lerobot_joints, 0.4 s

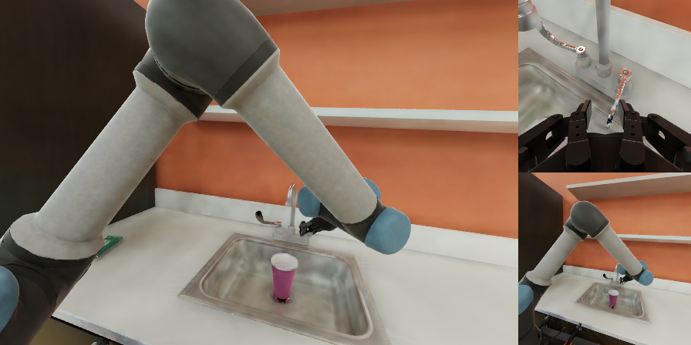R joints -235 -56 97 -130 -45 -91, 616 -338 198, 57 42 -71, 59 -81 0, 36. Camera -62 -324 508, 95 25 -16, 27 -96 6
{"j1.pos": -234.8, "j2.pos": -55.5, "j3.pos": 96.8, "j4.pos": -129.9, "j5.pos": -44.9, "j6.pos": -91.4, "grip.pos": 43}

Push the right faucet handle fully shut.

{"j1.pos": -234.9, "j2.pos": -53.7, "j3.pos": 93.2, "j4.pos": -127.9, "j5.pos": -44.9, "j6.pos": -91.9, "grip.pos": 43}
